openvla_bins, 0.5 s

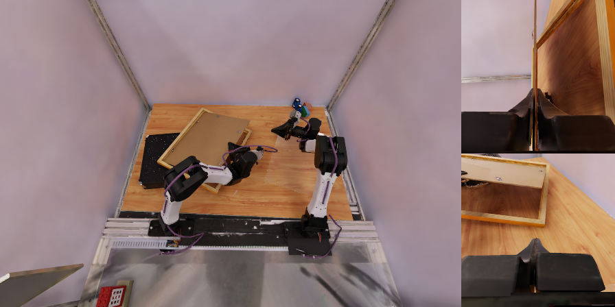R 230 -124 1059, -94 -29 19, 34 -80 49, 0. L 4 -45 991, -10 -74 67, 17 65 74, 4. Camera 959, -2 -51 -86

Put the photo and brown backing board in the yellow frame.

128 128 128 128 128 128 0 129 129 129 128 128 127 0
